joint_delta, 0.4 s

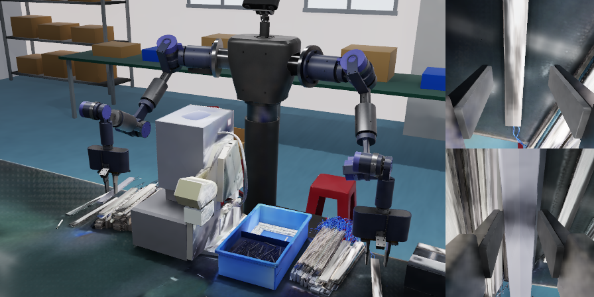R joints 144 -78 -84 -63 5 118 -7, 605 -334 112, 0 0 -100, 20 -98 0, 27. L joints 47 66 -100 -66 -13 112 -12, 563 656 73, 1 0 -100, 28 -96 0, 46. Camera 1900 838 899, -83 -44 -34, -47 88 0

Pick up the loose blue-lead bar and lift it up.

R466574544500517497471482 L538504495536496439529499
